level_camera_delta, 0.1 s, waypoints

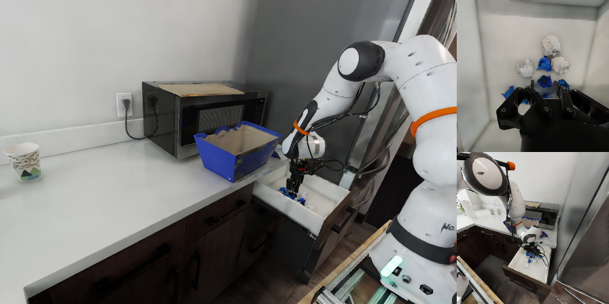R 408 612 915, 9 99 -10, -70 -1 -72, 54. Camera 496, 5 43 90, 99 -13 0

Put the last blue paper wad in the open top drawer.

R500498498500500499499
